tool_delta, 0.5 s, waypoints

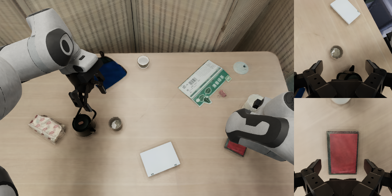R 375 809 209, 0 100 0, 87 0 -49, 85. L -194 676 306, 29 88 -37, -41 -24 -88, 85. Camera 880, -2 91 42, 100 2 0

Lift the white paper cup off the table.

R604497456500500484500 L665407544508539499501
